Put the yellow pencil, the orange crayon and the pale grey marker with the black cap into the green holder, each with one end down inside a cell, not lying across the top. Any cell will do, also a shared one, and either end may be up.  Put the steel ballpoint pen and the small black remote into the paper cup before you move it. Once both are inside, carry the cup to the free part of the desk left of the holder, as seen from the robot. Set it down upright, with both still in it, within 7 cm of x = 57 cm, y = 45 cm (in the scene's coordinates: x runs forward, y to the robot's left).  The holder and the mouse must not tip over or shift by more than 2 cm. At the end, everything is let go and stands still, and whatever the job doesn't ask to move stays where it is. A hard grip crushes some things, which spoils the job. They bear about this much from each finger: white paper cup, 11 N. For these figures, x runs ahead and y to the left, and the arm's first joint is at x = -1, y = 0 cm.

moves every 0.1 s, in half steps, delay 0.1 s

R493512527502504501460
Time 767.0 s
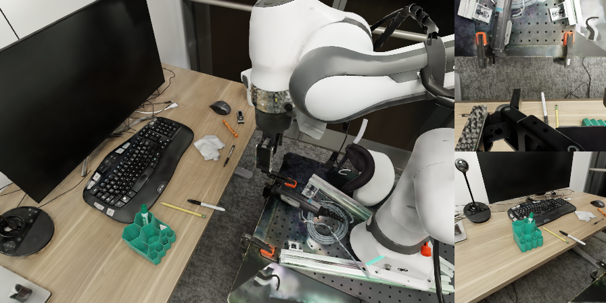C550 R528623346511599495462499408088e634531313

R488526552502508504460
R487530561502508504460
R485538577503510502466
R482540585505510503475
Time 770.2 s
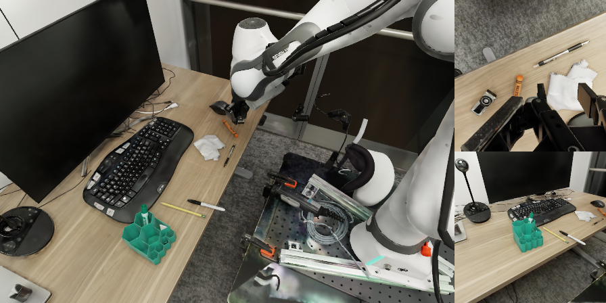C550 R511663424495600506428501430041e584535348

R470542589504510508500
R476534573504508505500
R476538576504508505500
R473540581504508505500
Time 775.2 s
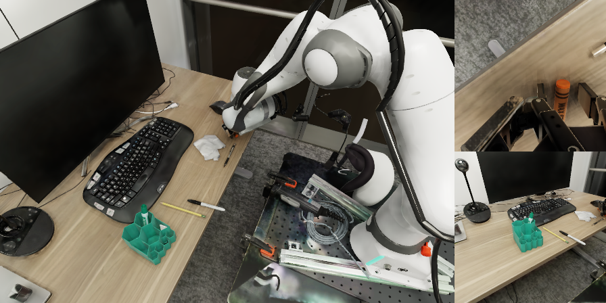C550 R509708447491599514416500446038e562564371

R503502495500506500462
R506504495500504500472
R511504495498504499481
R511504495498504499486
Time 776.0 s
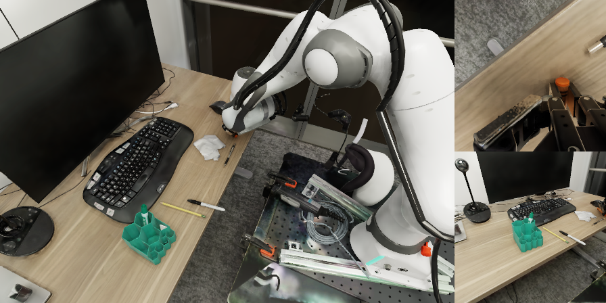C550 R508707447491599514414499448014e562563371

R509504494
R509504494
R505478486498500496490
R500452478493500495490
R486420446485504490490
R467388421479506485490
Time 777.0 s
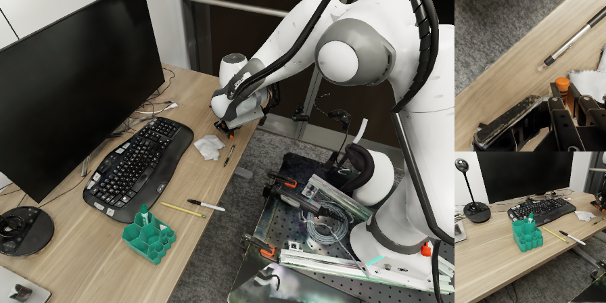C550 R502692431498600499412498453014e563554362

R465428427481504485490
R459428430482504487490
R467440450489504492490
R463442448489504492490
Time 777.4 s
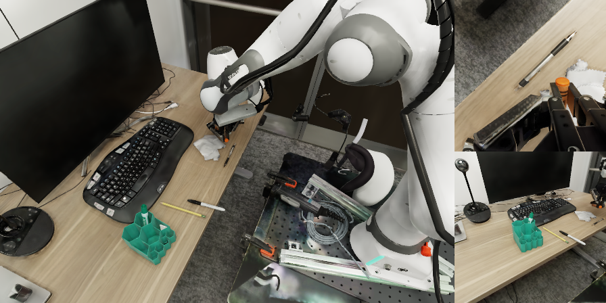C550 R498686421504599490411499455014e564551358

R461440441487504491490
R454436429482504490490
R457442443486504493490
R453442441485504494490
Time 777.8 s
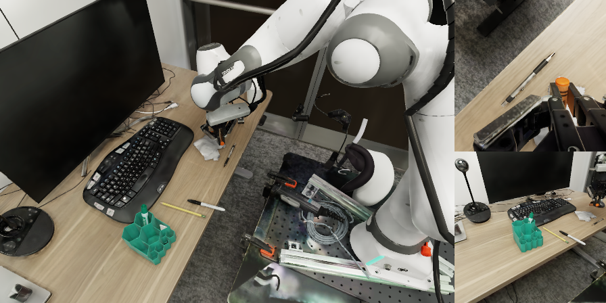C550 R494681411509598482409501458014e563550356

R452442435483506496490
R448438425480506494490
R455446439485504494490
R452444435483504496490
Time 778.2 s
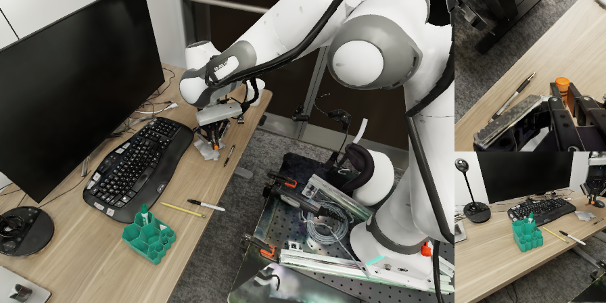C550 R490677402512596475408501460014e563550354

R450444431483506496490
R447442422480506494490
R455450439485504494490
R451452437483504496490
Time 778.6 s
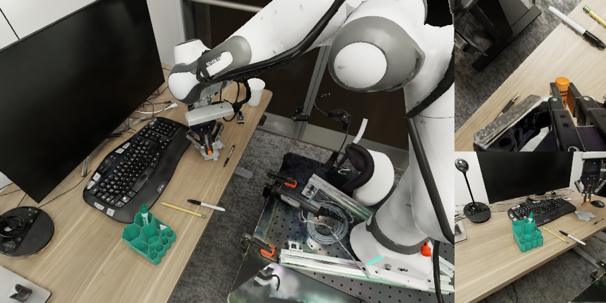C550 R485672392514593467407501462014e562550353

R448454435482506495490
R443452424480506494490
R451460441485504494490
R447460439483504496490
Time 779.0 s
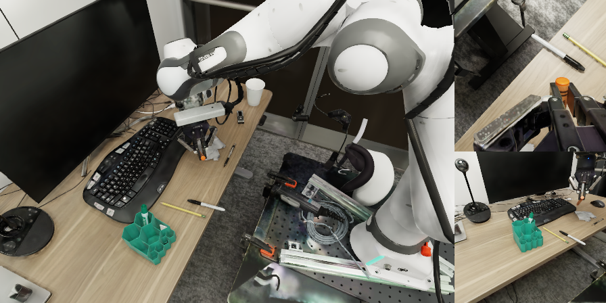C550 R480666381516589458406500465014e560551352

R445458432482506495490
R442454423479506495490
R449460440483504496490
R449460437483504496490
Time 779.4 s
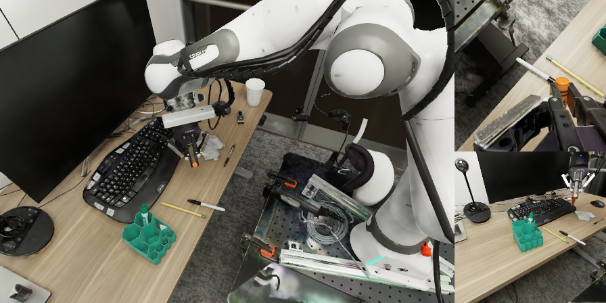C550 R475663371517585450405500467014e558552352

R448460432482506495490
R443456421479506492490
R450462439483504496490
R447462436483504496490
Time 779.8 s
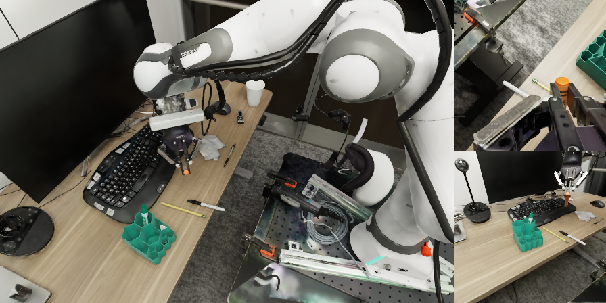C550 R470659360518580442404500470014e556555351

R446460431482504495490
R441456420477504494490
R450462436482504495490
R448464435482504495490
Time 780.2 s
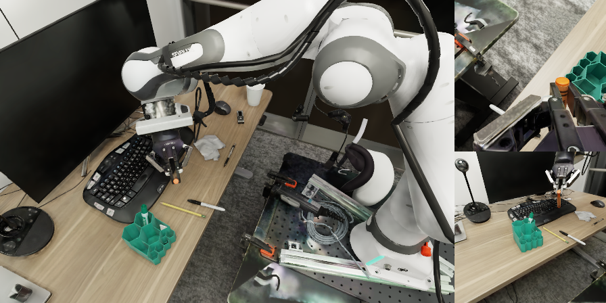C550 R464656350518574435404500473014e553557351

R449464430481504496490
R444462420479504495490
R452466435483504496490
R450470431483504496490
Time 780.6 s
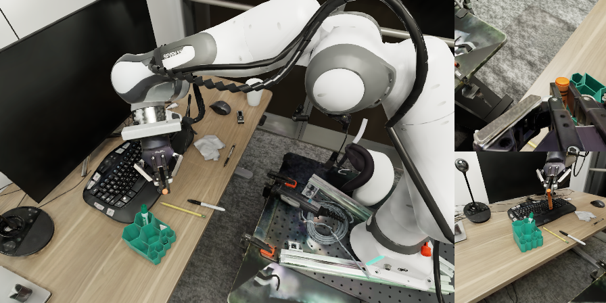C550 R459654340518568429403500476014e550560351

R448470427481504496490
R446470423478504497490
R452474435481502496490
R459488447483502496490
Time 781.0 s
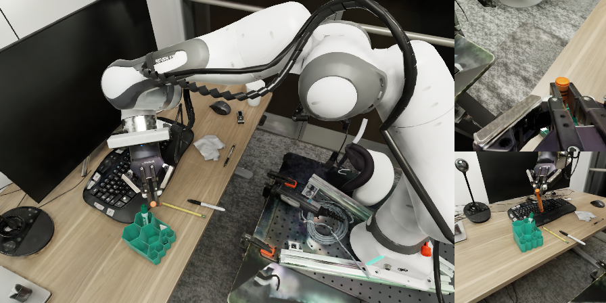C550 R454652330517561423402500478014e548564350

R464496458485502497490
R467500463487502498490
R471500468487502498490
R471496472488502499490
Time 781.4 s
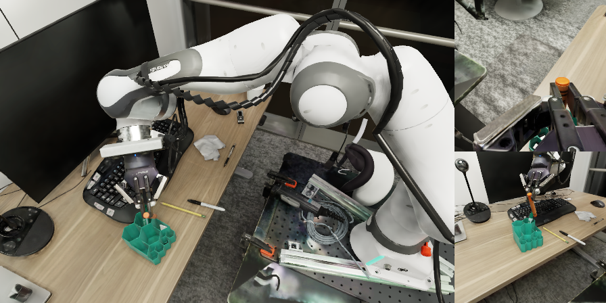C550 R451655325517557419402501480014e545567350

R473492476490500500490
R473490479493500500490
R473488479493500500490
R473488479493502500490
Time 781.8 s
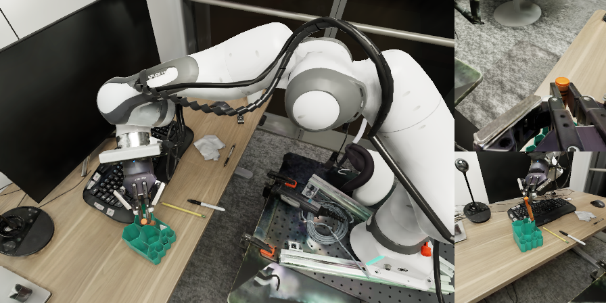C550 R450657322517553417402501480014e544571351

R475488480493502500490
R479484485
R478482490
R479480492
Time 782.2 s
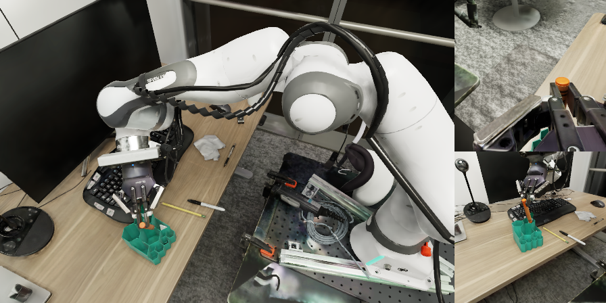C550 R449658320517551416402501481014e543572351

R480478494
R481478492
R483480493
R487482494
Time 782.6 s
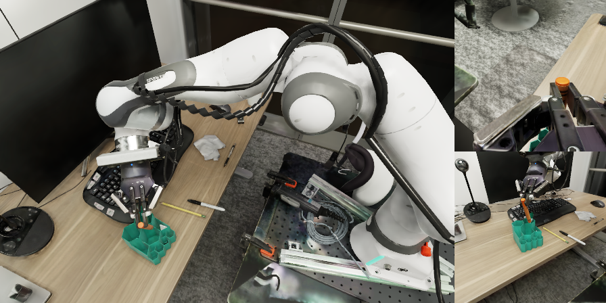C550 R448657320516551416402501482014e543572351

R493488495
R497494498
hold
hold
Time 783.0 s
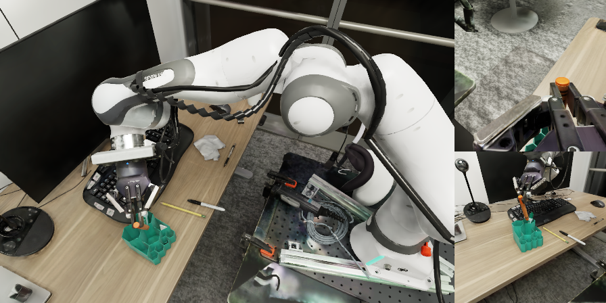C550 R446656319516551415402500481014e542573350

hold
hold
hold
hold
